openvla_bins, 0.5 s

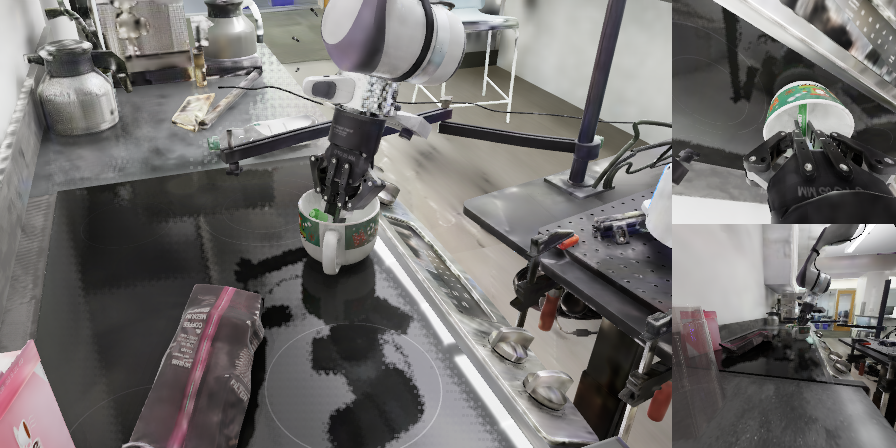R -4 -5 862, -24 93 30, 70 37 -60, 17. Camera 515, 0 -85 -53

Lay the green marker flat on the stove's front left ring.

126 85 92 130 129 127 0
